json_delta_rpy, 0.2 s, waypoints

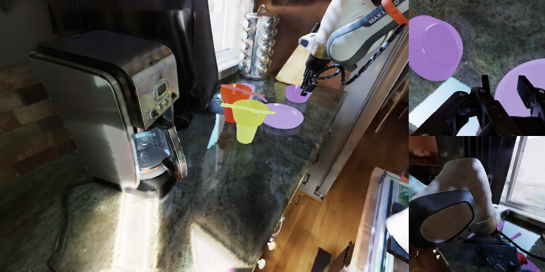R 444 -299 110, 17 -26 -95, -41 86 -31, 40. Camera 260 548 450, 52 -61 -61, -76 -65 1

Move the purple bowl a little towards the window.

{"arm": {"position": {"x": 17.3, "y": -34.3, "z": -0.8}, "rotation": {"roll": 0.6, "pitch": 2.5, "yaw": -0.5}, "grip": 0.46}}
